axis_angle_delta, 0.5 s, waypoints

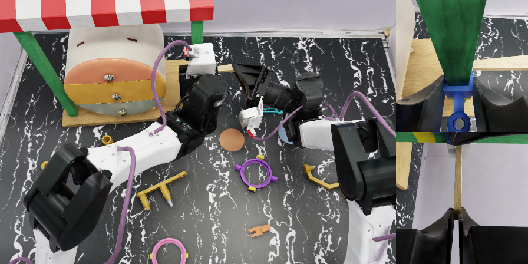R 520 -71 142, 35 94 0, 0 0 100, 8. L 487 25 152, 96 10 -25, 10 -99 1, 33. Camera -7 10 853, 44 1 -90, 3 -100 0

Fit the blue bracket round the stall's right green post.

right position: -0.3 1.9 0.0; rotation: -0.06 -0.62 -0.78 0.8; gripper: 0.0
left position: -0.1 0.0 -0.4; rotation: 0.24 0.72 -0.65 1.5; gripper: 0.0
